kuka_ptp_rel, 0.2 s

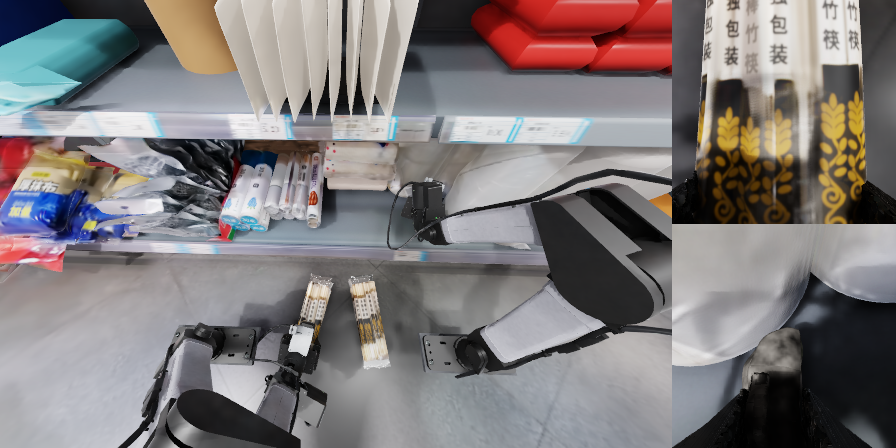R joints 16 107 43 22 27 25, 428 -265 207, 76 -25 -60, -33 -94 -2, 28. L joints -112 129 31 1 -35 -103, 18 104 40, 56 -12 -82, -21 -98 0, 68. Camera 36 5 740, 50 2 -87, 3 -100 0

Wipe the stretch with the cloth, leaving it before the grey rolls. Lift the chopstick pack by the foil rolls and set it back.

R: PTP_REL {A1 -1.52, A2 1.88, A3 3.33, A4 -2.93, A5 2.50, A6 3.28}
R: GRIP(0.0)
L: GRIP(27.5)
